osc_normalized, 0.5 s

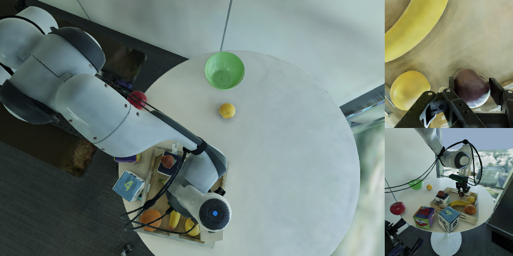R 688 -200 41, 1 0 -100, 34 94 0, 54. Camera 610 -154 977, -8 19 -98, 92 40 0

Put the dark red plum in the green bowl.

[-0.076, 0.347, 0.323, 0.023, 0.063, 0.058, 0.70]
